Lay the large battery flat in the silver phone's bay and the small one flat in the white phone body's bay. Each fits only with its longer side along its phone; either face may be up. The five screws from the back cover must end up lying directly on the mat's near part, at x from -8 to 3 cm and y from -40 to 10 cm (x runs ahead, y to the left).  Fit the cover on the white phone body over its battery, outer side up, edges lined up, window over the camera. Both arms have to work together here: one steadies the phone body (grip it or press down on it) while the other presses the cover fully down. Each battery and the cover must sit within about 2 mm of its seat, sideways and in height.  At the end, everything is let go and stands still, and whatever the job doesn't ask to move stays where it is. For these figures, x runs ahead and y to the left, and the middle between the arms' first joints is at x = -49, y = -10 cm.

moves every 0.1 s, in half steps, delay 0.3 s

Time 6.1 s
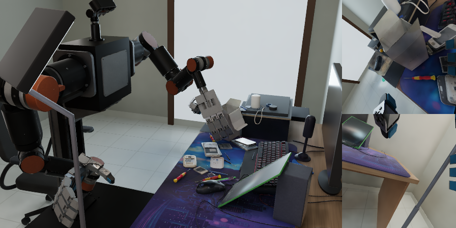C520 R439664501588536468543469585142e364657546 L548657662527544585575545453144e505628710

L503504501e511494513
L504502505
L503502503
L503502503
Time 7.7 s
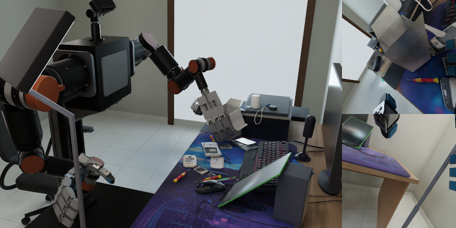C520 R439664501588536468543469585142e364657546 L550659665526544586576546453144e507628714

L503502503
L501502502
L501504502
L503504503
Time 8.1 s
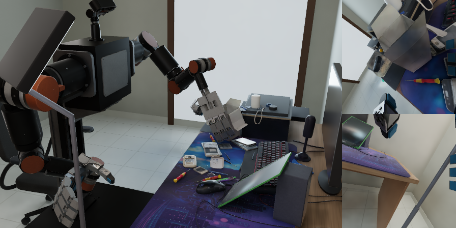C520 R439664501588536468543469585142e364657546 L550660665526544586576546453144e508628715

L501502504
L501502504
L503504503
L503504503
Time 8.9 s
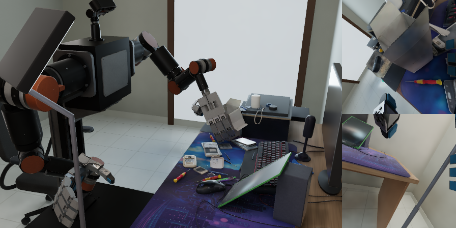C520 R439664501588536468543469585142e364657546 L551661667526544586576546453144e508629716

L503504503
L503502503
L501502504
L501504504
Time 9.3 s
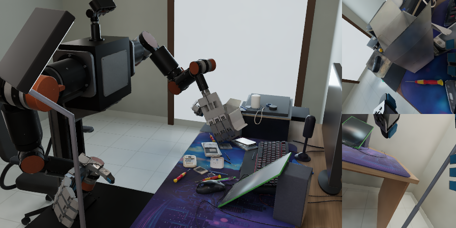C520 R439664501588536468543469585142e364657546 L551662667526544586576545453144e508630717

L501504504
L501502504
L503502503
L503504501
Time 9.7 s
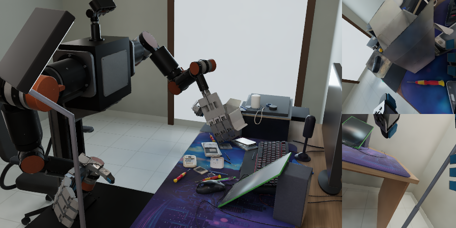C520 R439664501588536468543469585142e364657546 L552662668526544586576546453144e508630717

hold
L500504500
hold
L501504502
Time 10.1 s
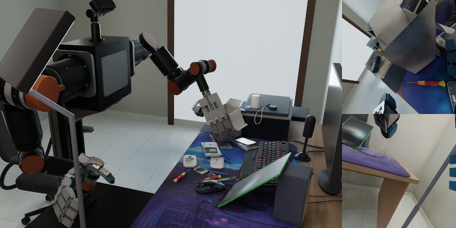C520 R439664501588536468543469585142e364657546 L552663668526545586576545453144e508630718

hold
L500504500
hold
L500500500
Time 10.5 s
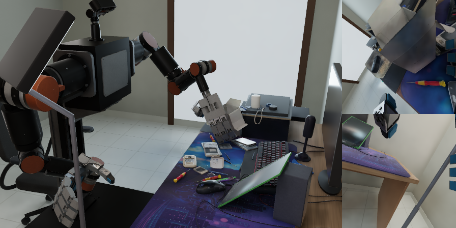C520 R439664501588536468543469585142e364657546 L552664669526545586576545453144e508631718

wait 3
L498500490497500499500
L499500481496498499500
L497506480491494499500
L493508481488492496500
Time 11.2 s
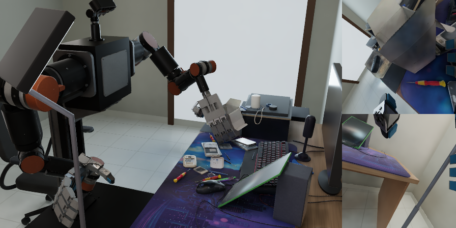C520 R439664501588536468543469585142e364657546 L552664668526545585576545453143e507631718

L495506491493494498500
L494506494491494499500
L492510490488492496500
L494510494490492495500
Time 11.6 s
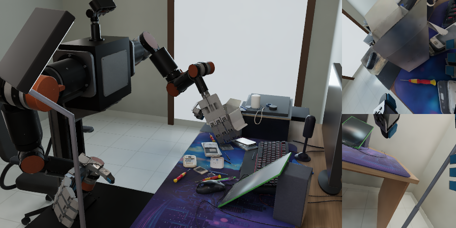C520 R439664501588536468543469585142e364657546 L551665664523550583579541454143e505633718

L494510494490492497500
L493510492489492498500
L494508494490494497500
L496508495492496496500e500508517
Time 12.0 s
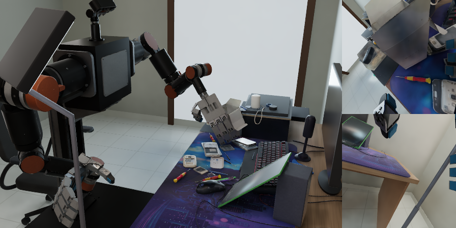C520 R439664501588536468543469585142e364657546 L550667662519557580583534456143e502637720

L496506495493496498500e502504518
L497506497495496498500
L497506497493496498500
L497506497494498500500
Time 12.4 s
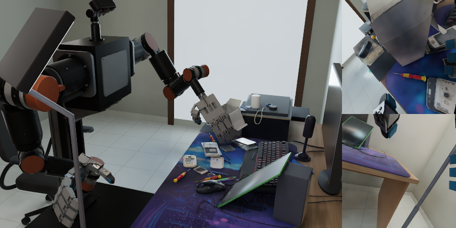C520 R439664501588536468543469585142e364657546 L549668661517562577585530457143e500640722

L497504497496498499500
L497504497497496497500
L499504496e509498514
L499502496496500499500e512494517
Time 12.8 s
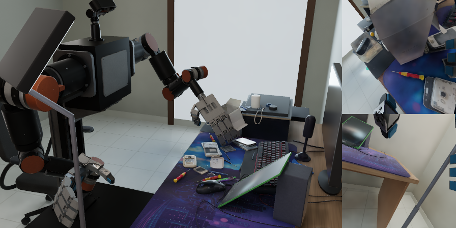C520 R439664501588536468543469585142e364657546 L548669660516565574587527458143e500641724

L500502500
L497504499497498499500
L497504497497496499500
L497504497496498499500
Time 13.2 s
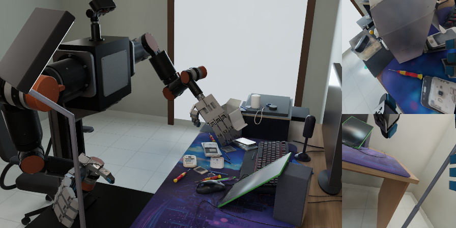C520 R439664501588536468543469585142e364657546 L548670659516567573587525458143e500641726

L499504496
L499504498497498499500
L497504499497496499500
L497504499497498499500
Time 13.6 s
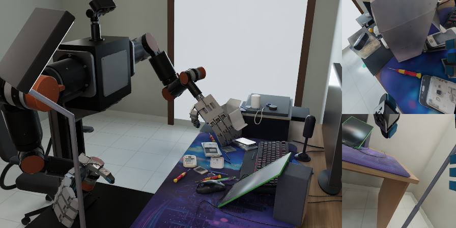C520 R439664501588536468543469585142e364657546 L547671658516569571588523459143e498643727

L499502496496498499500
L499502498
hold
hold
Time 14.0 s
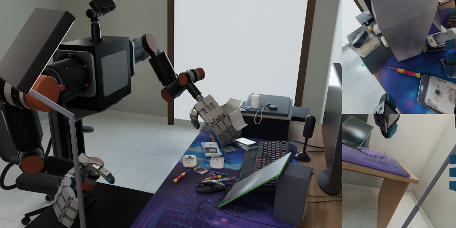C520 R439664501588536468543469585142e364657546 L547671658515570570589521460142e497644727

hold
L501500504
L503500508
L506500506
L510500503
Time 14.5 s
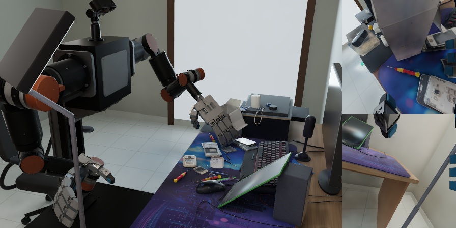C520 R439664501588536468543469585142e364657546 L547671658514571569589521460143e497644728

L509500490
L510500480
L508500474
L506500475
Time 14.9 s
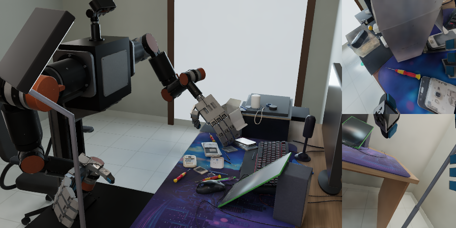C520 R439664501588536468543469585142e364657546 L549671658514571569589521460142e498643727

L506500475
L506500475
L506500475
L508500474
